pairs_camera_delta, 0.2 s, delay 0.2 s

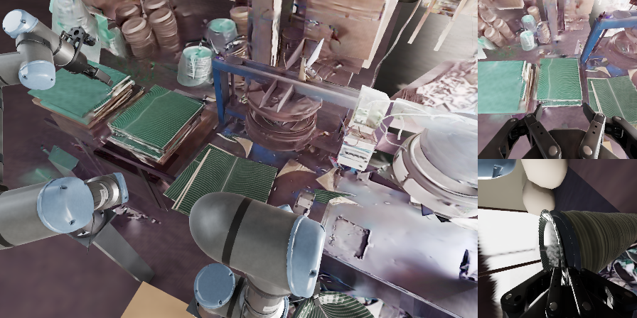R 251 466 879, 35 93 -13, -18 20 96, 9. L -498 -287 980, 20 19 96, 89 38 -26, 88. Camera 1061, 0 -61 -79

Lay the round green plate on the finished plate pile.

R: position x=-1 y=-5 z=-5 rotation rx=-0.3 ry=-0.1 rz=+0.1 grip=+20
